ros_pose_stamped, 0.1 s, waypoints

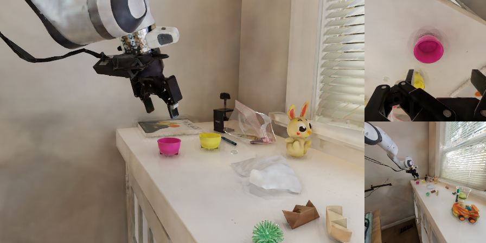R 672 265 99, 35 5 -93, -8 100 2, 87. Camera 217 -352 238, 63 75 -20, 77 -64 0
pose: {position: {x: 0.6725, y: 0.2655, z: 0.0990}, orientation: {x: -0.037, y: 0.983, z: 0.017, w: 0.180}}
gripper: {position: 0.0870}

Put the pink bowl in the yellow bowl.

pose: {position: {x: 0.6994, y: 0.2820, z: 0.0730}, orientation: {x: -0.039, y: 0.978, z: 0.011, w: 0.205}}
